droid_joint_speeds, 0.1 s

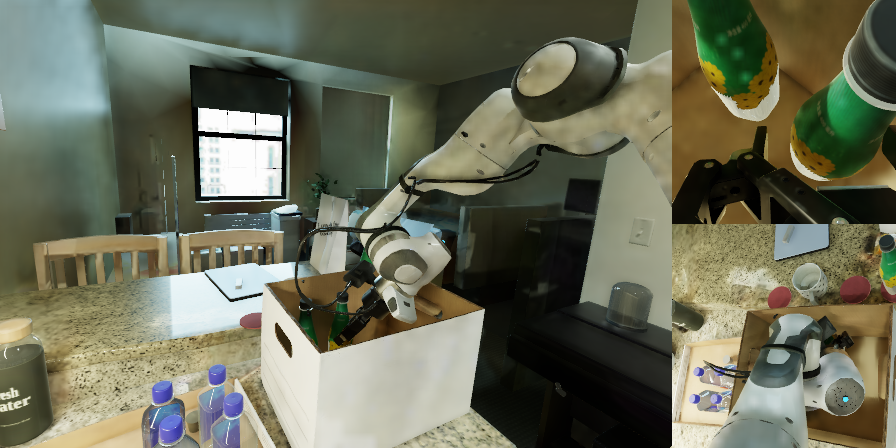R joints -22 40 31 -115 90 172 50, 644 81 113, 48 42 -77, 65 -76 -2, 83. Camera -7 479 549, 86 -48 -19, -48 -87 4

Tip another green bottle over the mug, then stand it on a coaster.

[0.02, -0.01, -0.02, 0.00, 0.00, -0.01, 0.01, 0.07]
